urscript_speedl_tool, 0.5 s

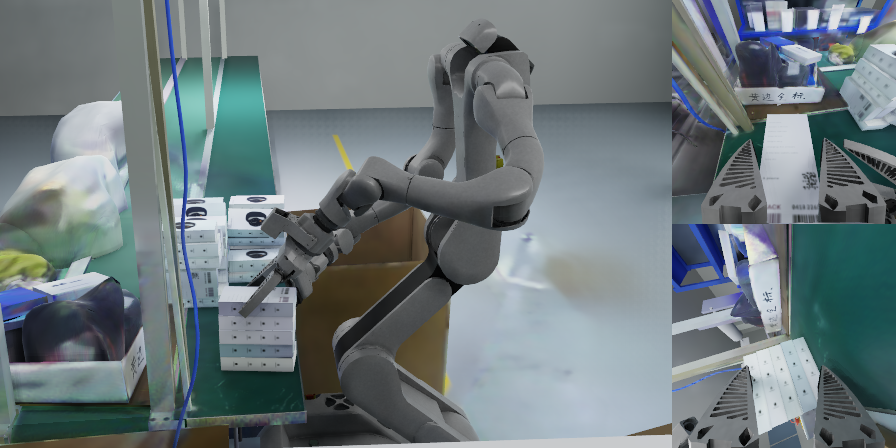R -171 814 1655, -50 16 -85, 31 95 -1, 119. L -191 737 1540, -67 74 2, 3 0 100, 119. Camera 896, 0 34 94, 100 0 0

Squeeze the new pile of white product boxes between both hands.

speedl(in_tool([0.000, 0.000, 0.000, 0.00, 0.00, 0.00]), a=5) # right
rq_move(0) # right
speedl(in_tool([0.036, -0.007, -0.042, -0.13, 0.03, -0.28]), a=5) # left
rq_move(0) # left
